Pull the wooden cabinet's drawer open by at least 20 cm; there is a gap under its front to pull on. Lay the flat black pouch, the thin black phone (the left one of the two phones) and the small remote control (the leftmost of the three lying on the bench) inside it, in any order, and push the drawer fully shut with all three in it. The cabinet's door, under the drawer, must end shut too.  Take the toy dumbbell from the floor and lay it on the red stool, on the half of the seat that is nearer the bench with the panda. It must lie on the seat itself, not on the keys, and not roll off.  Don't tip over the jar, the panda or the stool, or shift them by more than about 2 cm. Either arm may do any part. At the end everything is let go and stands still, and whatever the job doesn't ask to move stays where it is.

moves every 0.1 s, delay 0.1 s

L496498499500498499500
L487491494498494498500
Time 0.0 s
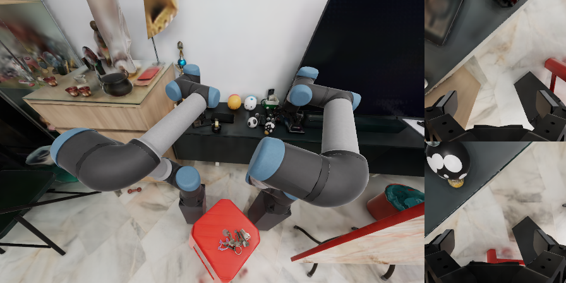C547 R601633408502600502570500429085 L474635416500600501570501429085

L472480487497487495500
L457468476495479492500
L444456464494472488500
L436445451494465485500
L434437439494460482500
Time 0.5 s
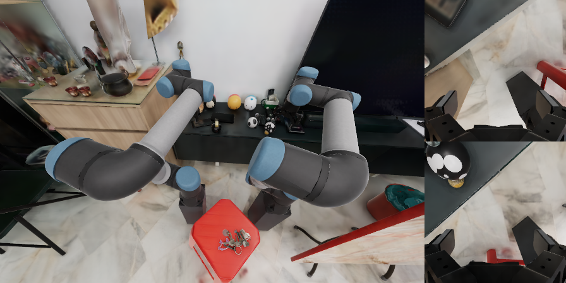C547 R601633408502600502570500429085 L465628411506600498580494440085

L438432429495457481500
L447430424497456480500
L458432423499458481500
L470438428500462482500
L481447438501467485500
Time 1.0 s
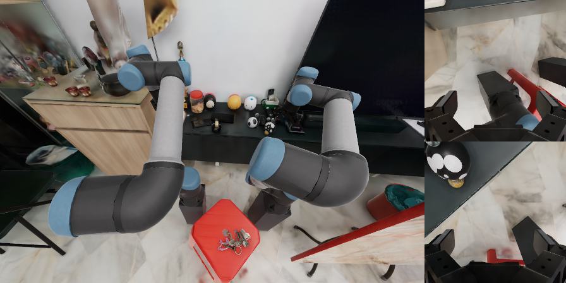C547 R601633408502600502570500429085 L447608392526597501595475479085

L490461453501475489500
L495474469501484492500
L498485481501491496500
L500493490500495497500
L500497494
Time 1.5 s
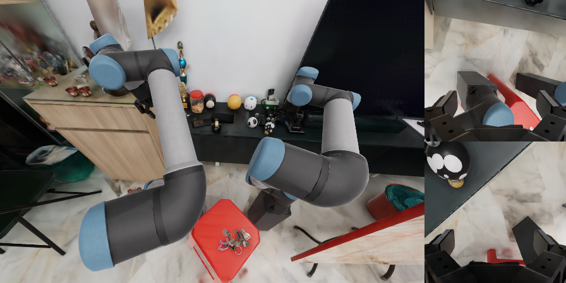C547 R601633408502600502570500429085 L443597379535593509593465502085

L501499497
L501500498
hold
hold
hold
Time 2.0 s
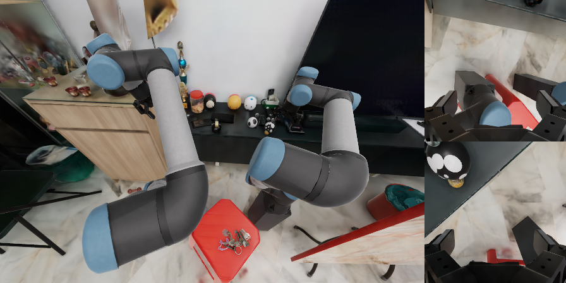C547 R601633408502600502570500429085 L443597378536593510593463504085

L500501499499500499500
L501503498496497495500
L502506496492493488500
L503507495487487479500
L503506495484481470500
L500503499482473460500
L493497504482466452500
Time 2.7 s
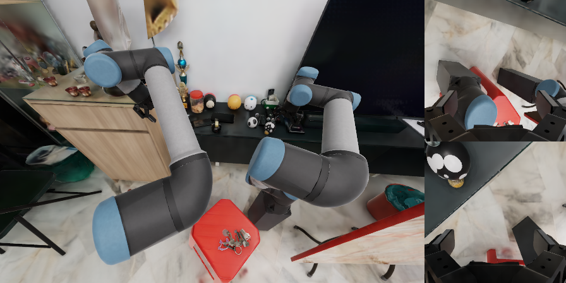C547 R601633408502600502570500429085 L444598376552585504583448519085

L481491512483458445500
L464485519486450441500
L442481524490442439500
L419481524493436439500
L396485519496432442500
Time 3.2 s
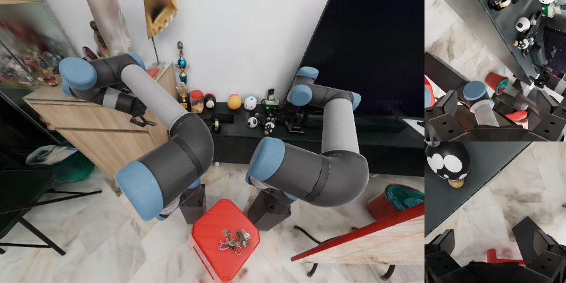C547 R601633408502600502570500429085 L438595379584550523531422554085

L378493508497431446500
L368502494498432451500
L395506490498449464500
L399513479499453469500
L409517473499459473500
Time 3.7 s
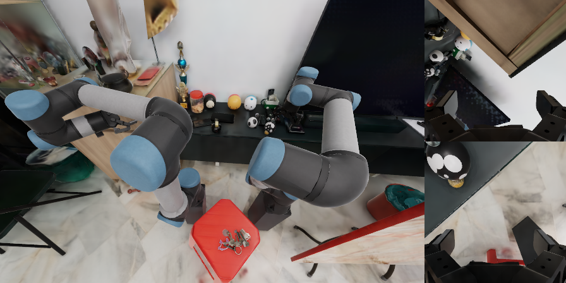C547 R601633408502600502570500429085 L406593382565509576451429550085

L418519470498463477500
L435517473498471482500
L455513480499480488500
L473509487499489493500
L486505493500494496500
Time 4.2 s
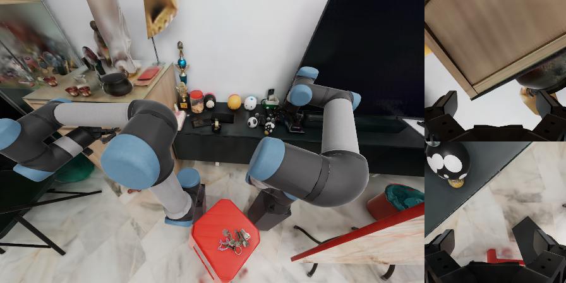C547 R601633408502600502570500429085 L383597374534499594422445528085

L493503496500497498500
L496502498
L498501499
hold
hold
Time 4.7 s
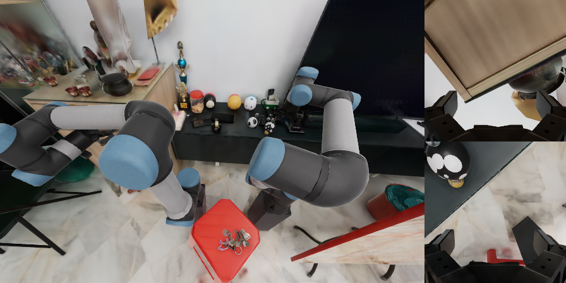C547 R601633408502600502570500429085 L382598373532498595420446526085

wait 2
L498503502500500502500
L490509507501497506500
L478519514502492512500
L464531522503486519500
L450542528504480526500
L438550533504476532500
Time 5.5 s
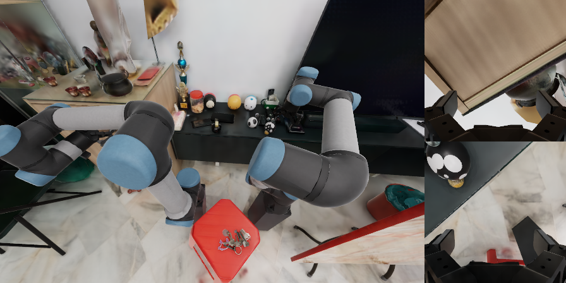C547 R601633408502600502570500429085 L375603377524499597425437518085

L429554534504472537500
L424555533504469541500
L423553529503467543500
L426549524502467544500
L431543518501467542500
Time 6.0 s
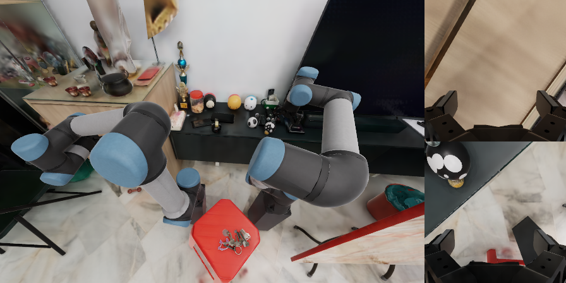C547 R601633408502600502570500429085 L356618386497499600450414498085

L439536513500469539500
L449529508499472534500
L460522504499476528500
L472516502499482520500
L482510501499489513500
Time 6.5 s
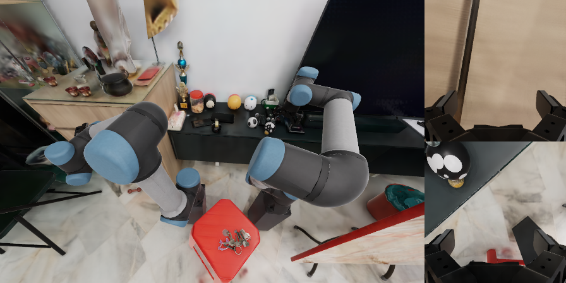C547 R601633408502600502570500429085 L337628390466491594492401488085

L491506501499494507500
L496504501500497504500
L499502501
hold
hold
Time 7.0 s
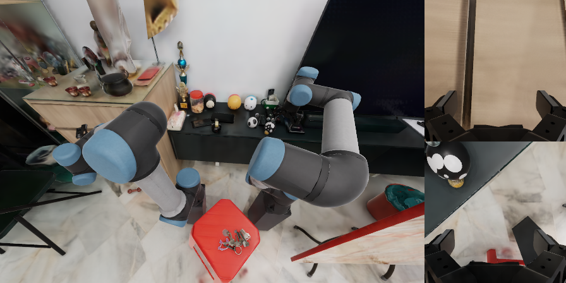C547 R601633408502600502570500429085 L334630390461489592499401488085

hold
hold
hold
hold
hold
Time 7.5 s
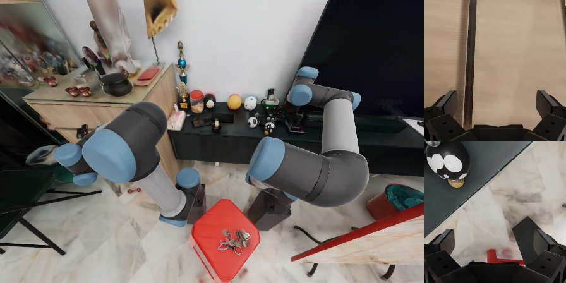C547 R601633408502600502570500429085 L334630390461489592499401488085

hold
L500498504
L500497507
L501496510
L501495512
L501494512
L500494512
L500494511
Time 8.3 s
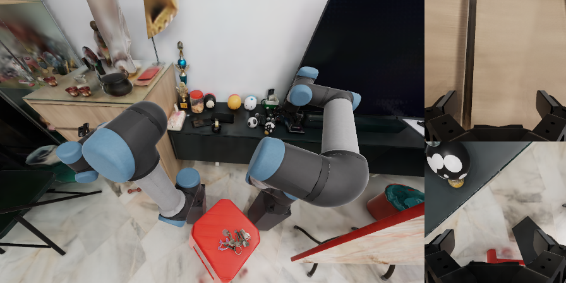C547 R601633408502600502570500429085 L335630393461489592498401488085

L500494510
L500494509
L500494508
L500495507
L500495506
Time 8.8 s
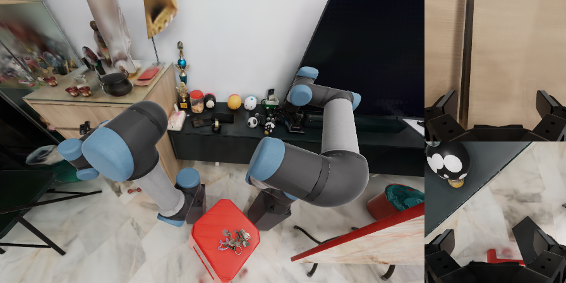C547 R601633408502600502570500429085 L335629396461489592498401488085

L500495505
L500496505
L500496505
L500496505
L500496504
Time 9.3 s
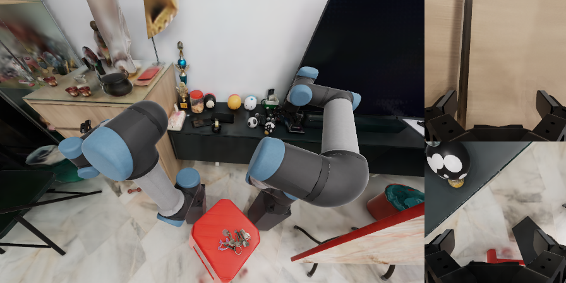C547 R601633408502600502570500429085 L335629397461489592498401488085

L500496504
L500497503
L500497504
L500497503
L500497504
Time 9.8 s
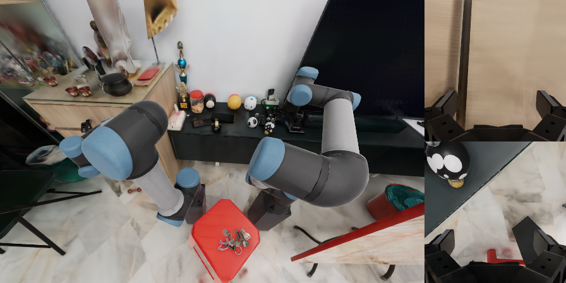C547 R601633408502600502570500429085 L335628398461489592498401488085

L500497504
L500497505
L500497505
L500497504
L500497503
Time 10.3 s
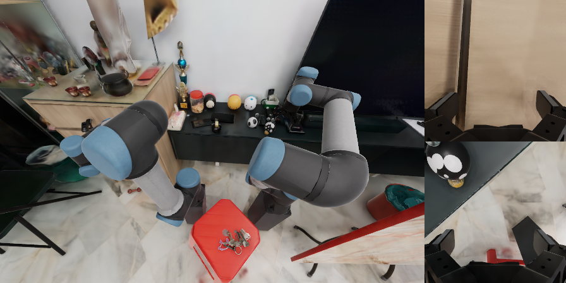C547 R601633408502600502570500429085 L335628399461489591498401488085

L500497502
L500497501
L500497501
L500498500
hold
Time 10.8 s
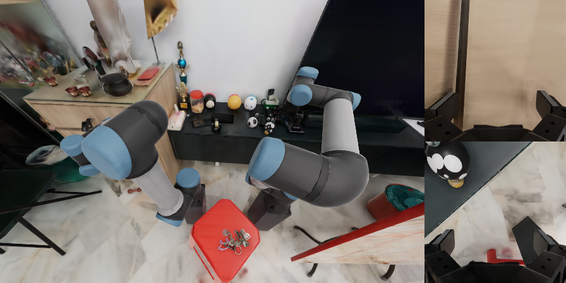C547 R601633408502600502570500429085 L335628400461489592499401488085

hold
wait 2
L500498500
L500496500
L500493501
L500491501
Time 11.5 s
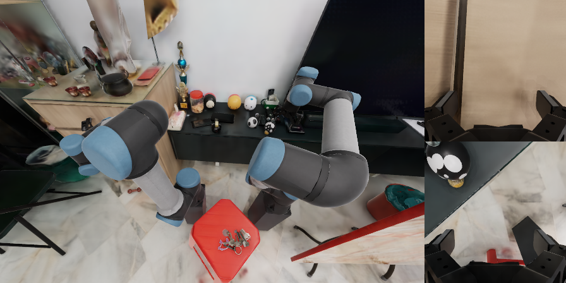C547 R601633408502600502570500429085 L335627400461489592499401488085

L500492501
L500494501
L500495501
L500496501
L500496501
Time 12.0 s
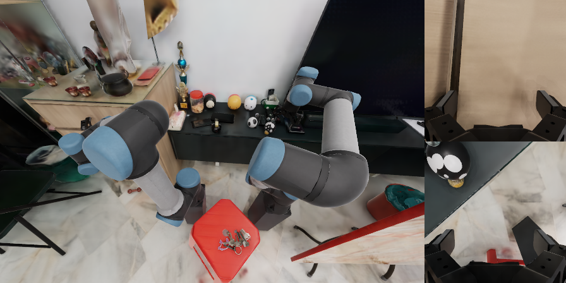C547 R601633408502600502570500429085 L335626400461490592498401488085

L500496501
L501496501
L501496501
L500496501
L500496501
L501496501
L501496501
L501496501
L500496500
L500495499
L500495498
L500495498
L500495496
L500495494
R506500500 L500495489
R512500499 L499495484
R517500499 L499495479
R521500499 L499495476
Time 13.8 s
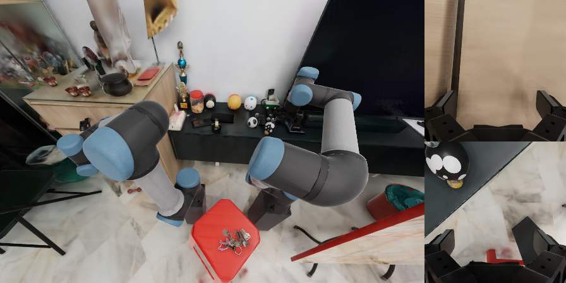C547 R603633408502600502570500429085 L335626397461490592498401488085

R523500499 L499496475
R524500499 L499496474
R524500499 L499496474
R525499499 L499496474
R525499499 L499497474
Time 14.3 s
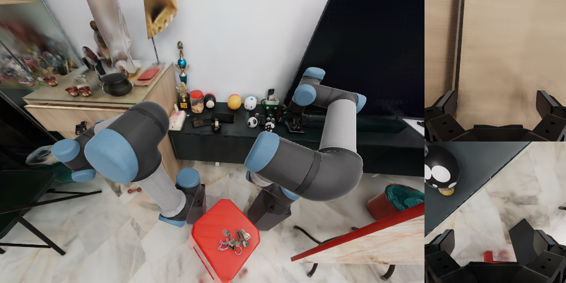C547 R609634407502600501570500429085 L334626391461490592498401488085

R524499499 L499497475
R524499499 L499497475
R524499500 L499497475
R525498500 L499497474
R525498500 L498497474
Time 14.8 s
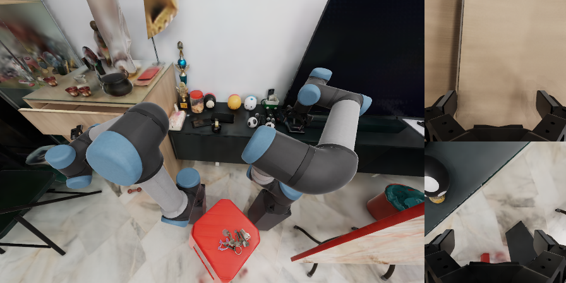C547 R616634406501600501570500429085 L334626384461489592498401488085

R525498500 L498497473
R525498500 L498497473
R525498500 L498497473
R525498500 L499497474
R525498499 L499497475
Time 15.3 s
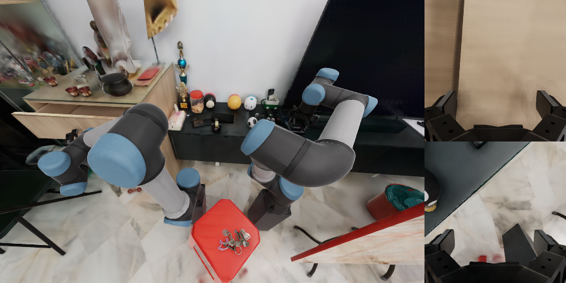C547 R624634406501600501570500429085 L333626375461489592498401488085

R525498499 L498497474
R525499499 L498497474
R525499500 L498497473
R525499500 L498497473
R526498500 L498497473
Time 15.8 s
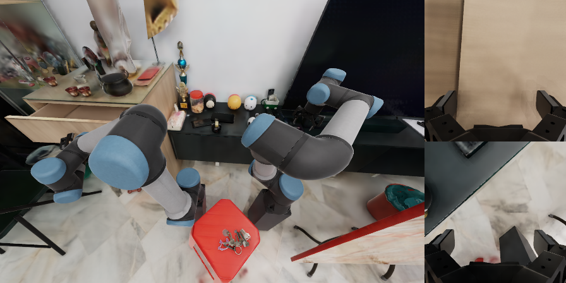C547 R631634405501600501570500429085 L333626368461489592498401488085

R526498500 L498497473
R525498499 L498497474
R525498499 L498497474
R525498499 L498497474
R525498499 L498497473
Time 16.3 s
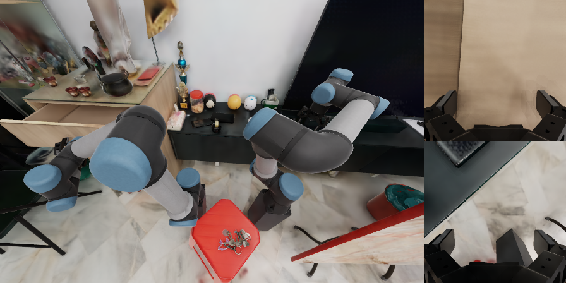C547 R637634405501600501570500429085 L332626362462489592498401488085

R525498500 L498497473
R525499500 L498497472
R526499500 L498497472
R526499500 L498498472
R525498499 L498497473
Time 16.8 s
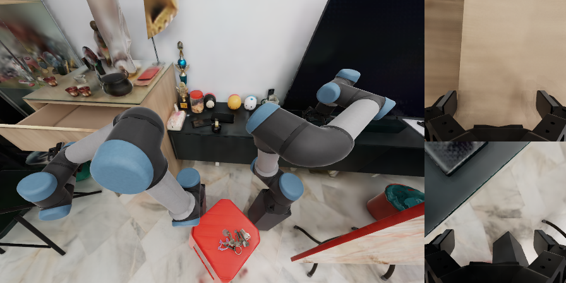C547 R645634404501600501570500429085 L332626354462489592498401488085

R525498499 L498498473
R525498499 L498498473
R525498499 L498498473
R526499499 L498498472
R526499499 L498498472
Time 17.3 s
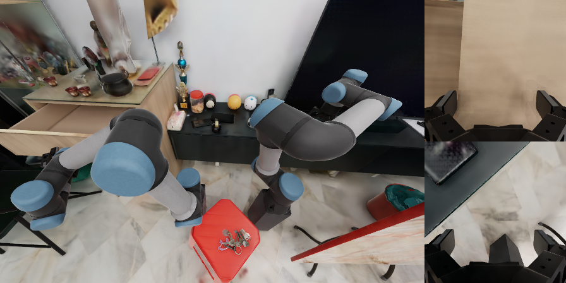C547 R652634404501600501570500429085 L331626347462489592499401488085

R526499500 L498498472
R526498500 L498498472
R525498500 L498498473
R519498500 L498498479
R516498500 L499498481
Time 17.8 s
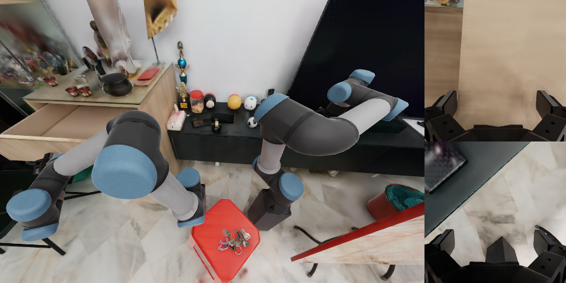C547 R658634404501600501570500429085 L331626340462489592499401488085

R514499500 L499498484
R512499500 L499502486
R510499500 L499505488
R508499500 L499508490
R507498500 L499510491
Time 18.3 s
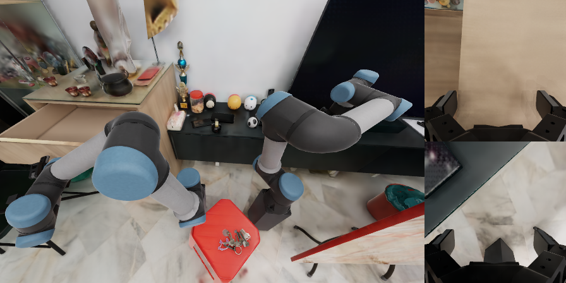C547 R662634403501600501570500429085 L330626337462489592499401488085

R505498501 L499510493
R504498501 L499510494
R506499501 L500509493
R507499501 L500508491
R509499500 L500507490
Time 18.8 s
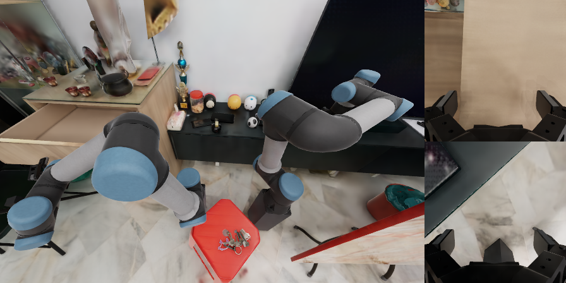C547 R663634403501600502570500429085 L330627335462489592500401488085

R509499500 L500507489
R509499500 L500507489
R509499500 L499507490
R508499500 L499508490
R507499500 L499508491
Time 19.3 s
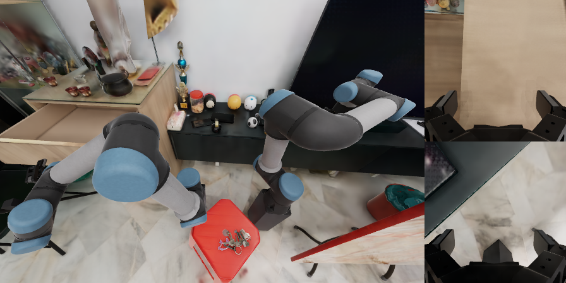C547 R666634403501600502570500429085 L330626333462489592500401488085

R507499500 L499508492
R506499500 L500507492
R506499500 L500507493
R505499500 L500507493
R505499500 L500507493
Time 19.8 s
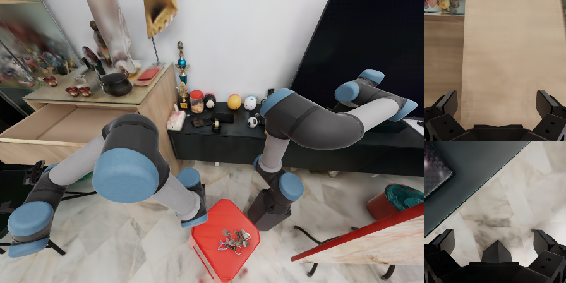C547 R667634403501600502570500429085 L330626331462489592500401488085

R505499500 L500507493
R505499501 L500508493
R505499501 L500508493
R505499501 L500508493
R505499500 L500508493
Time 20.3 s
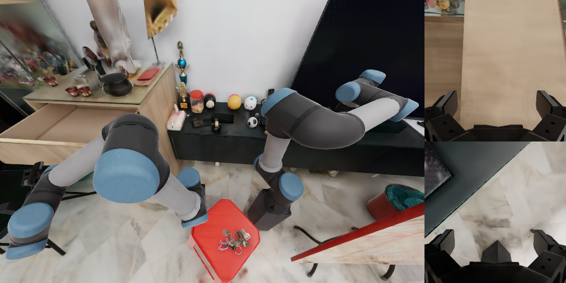C547 R668634403501600502570500429085 L330626330462489592501401488085

R505499500 L500508493
R505499500 L500508494
R504499500 L500508495
R503500500 L500508496
R502500501 L500508497
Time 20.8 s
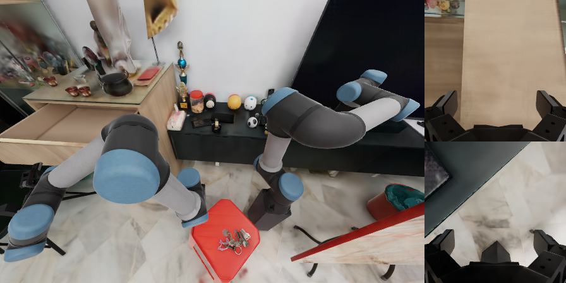C547 R669634403501600502570500429085 L330626328462489592500401488085

L500508497
L500506498
L500504499
hold
hold
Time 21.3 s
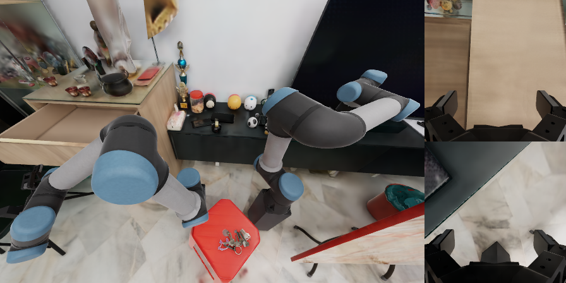C547 R670634403502600502570500429085 L330629328461489592499401487085

hold
L500498501
L500498501
L500498501
L500498501
L500498501
L500498500
L500498500
L503490499498501502500
L511469497493504507500
L523441493484508514500
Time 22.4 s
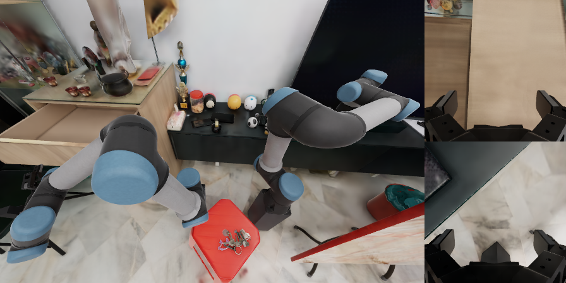C547 R670634403502600502570500429085 L330628328462489592499401488085

L538414487474510521500
L552394480464511526500
L544413482470508522500
L550411478465505523500
L551414475463501522500
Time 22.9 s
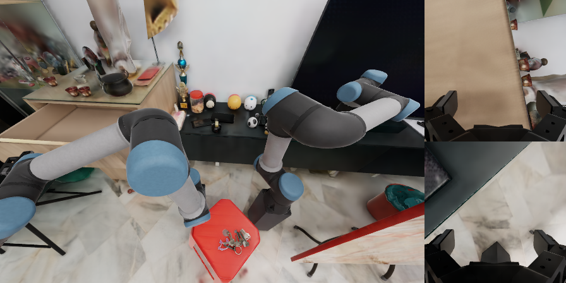C547 R670634403502600502570500429085 L342602324472508596522403514085

L551418474462498521500
L543432476468496517500
L530453482477496512500
L518472488486497507500
L509485493492498504500
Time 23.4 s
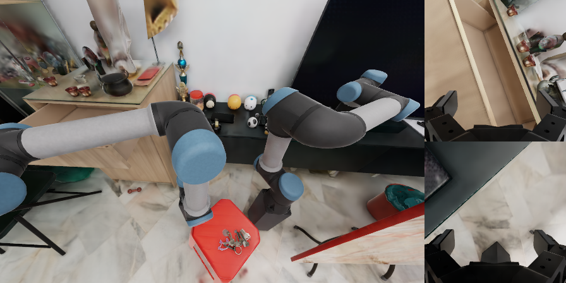C547 R670634403502600502570500429085 L354581318467532589538418544085

L504493496496499502500
L502497497
L501499498
hold
hold
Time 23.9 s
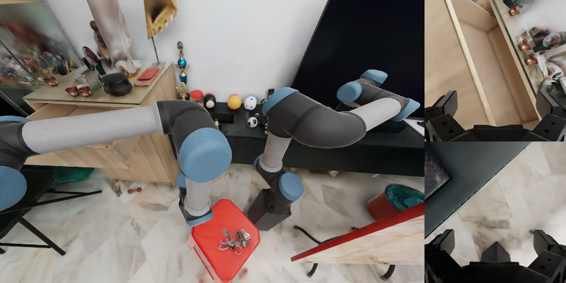C547 R670634403502600502570500429085 L355579317466535587539421547085

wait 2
L500501504
L502501514498504501500
L504501531495509503500
L509501551492515506500
L515502572489521510500
L524502590486527513500
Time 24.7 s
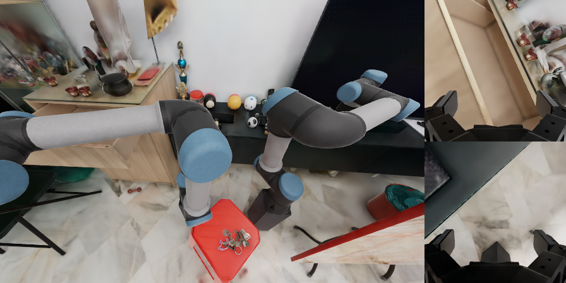C547 R670634403502600502570500429085 L356579323470537588544423547085

L533503604484533517500
L544504613483538520500
L556504618482542524500
L547504591486534519500
L556504591487536522500
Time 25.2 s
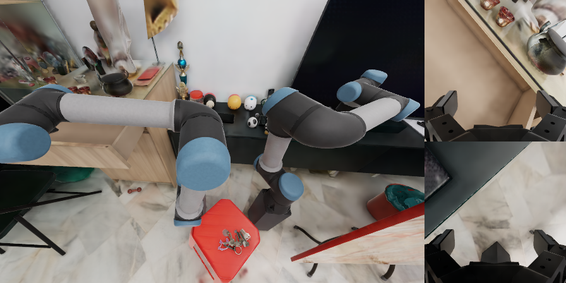C547 R670634403502600502570500429085 L368580356495550587574444537085

L565504589488539524500
L578505592488544528500
L590505591489548532500
L597505585491551535500
L601504575493551536500
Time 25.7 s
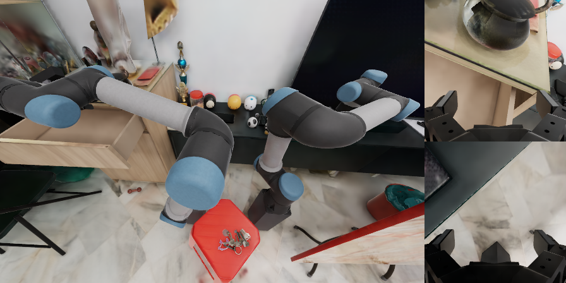C547 R670634403502600502570500429085 L390580383515562577595471505085

L601504563496551536500
L598503552498549534500
L592503541501546533500
L585502531503543530500
L576501523504539527500
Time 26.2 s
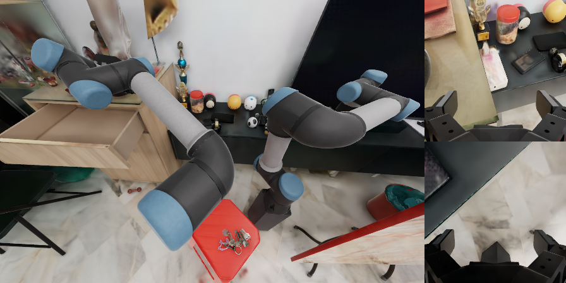C547 R670634403502600502570500429085 L419581400526572565590505457085

L566501516505535524500
L556501511505530520500
L544501508505524516500
L532501505504517511500
L520502503502511507500
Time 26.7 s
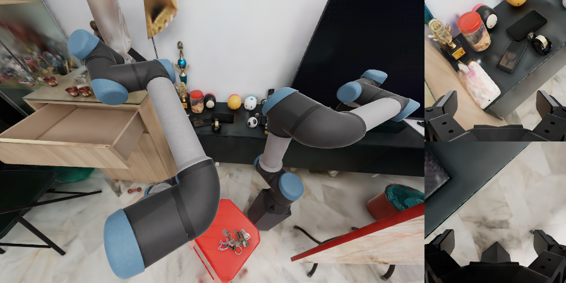C547 R670634403502600502570500429085 L435580404530575560571525434085

L512502502501507504500
L506502501500504502500
L504502501
L502502501
L502502500
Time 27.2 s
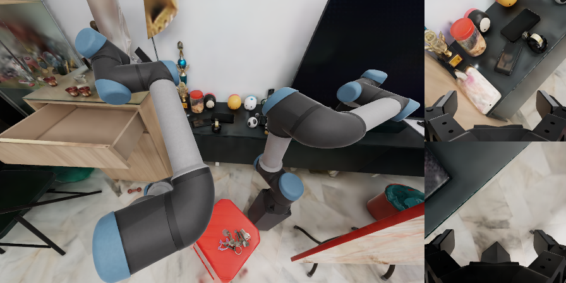C547 R670634403502600502570500429085 L439580404530575559564529429085

L501502500
L501502500
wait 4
L499507510498501500500
L500527535494503500500
L506559571488508501500
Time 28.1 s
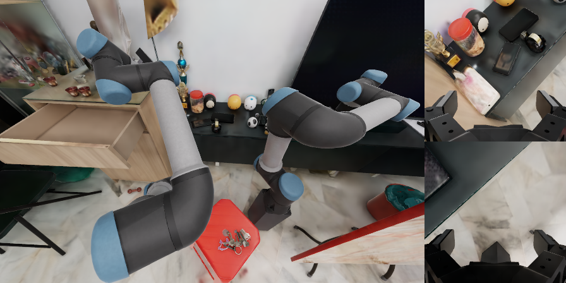C547 R670634403502600502570500429085 L439581405531576558563529428085

L520597607481512503500
L520587594483511503500
L519568571487508503500
L536590580484511505500
L558622591480514508500
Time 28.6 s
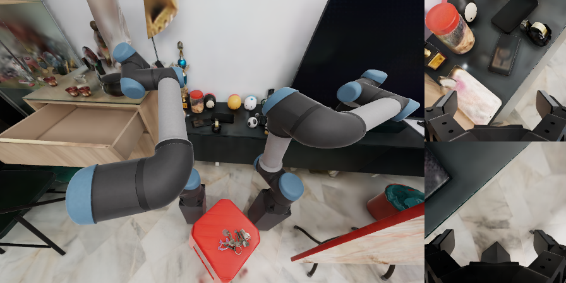C547 R670634403502600502570500429085 L443603429534584543556518419085

L553607577483513508500
L543584557487510506500
L558600554486512509500
L572616550485514511500
L562599541487511510500
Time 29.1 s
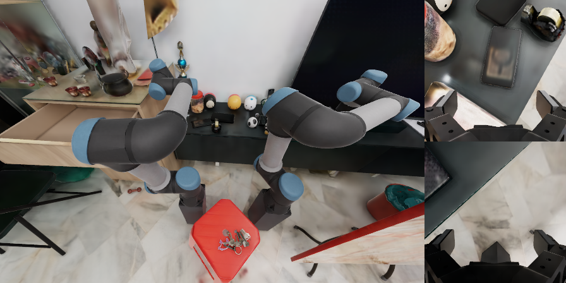C547 R670634403502600502570500429085 L457632450532592524544508411085

L566603534487512511500
L554583523490510509500
L539560514493507507500
L525538508496504504500
L514521504498502502500
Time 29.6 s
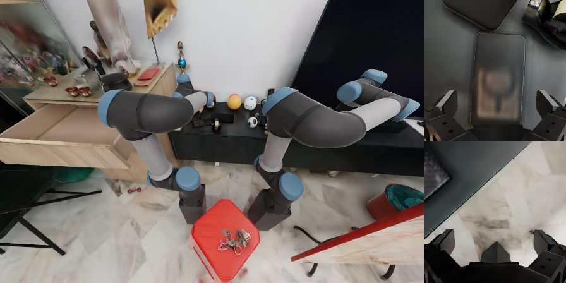C547 R670634403502600502570500429085 L475659459524597509533500406085

L507510503
L503505502
L501503502
L500501501
hold
